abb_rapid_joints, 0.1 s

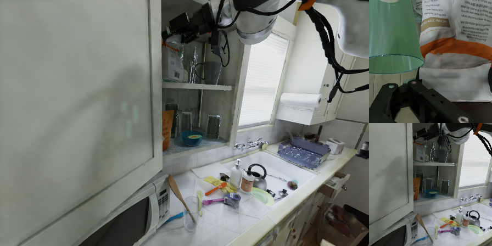R joints 19 1 -10 -76 22 145 -25, 713 151 811, 87 36 -34, -39 92 -3, 80. Camera 299 494 646, 65 -71 -27, -73 -68 5
MoveAbsJ [19.3,0.5,-10.1,-75.6,22.0,144.6,-24.9], vmax, fine, tool0;
g_MoveTo 79.7;

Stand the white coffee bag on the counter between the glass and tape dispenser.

MoveAbsJ [19.2,-0.6,-10.0,-74.4,21.4,142.2,-24.2], vmax, fine, tool0;
g_MoveTo 39.9;
